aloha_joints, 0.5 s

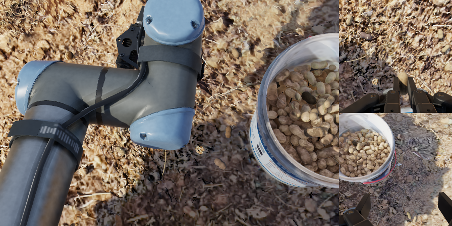R joints -72 -55 -112 -77 81 14, 378 -338 453, 47 -1 -88, 1 -100 2, 88. L joints -96 -115 -89 -67 90 -79, 620 75 168, 0 0 -100, 95 -32 0, 13. Camera 369 57 953, 26 4 -97, 1 -100 -4
[-1.680, -2.005, -1.549, -1.161, 1.576, -1.373, 0.15, -1.255, -0.957, -1.948, -1.339, 1.420, 0.245, 1.00]

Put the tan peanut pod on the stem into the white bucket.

[-1.834, -2.024, -1.187, -1.505, 1.576, -1.528, 0.15, -1.255, -0.957, -1.948, -1.339, 1.420, 0.245, 1.00]
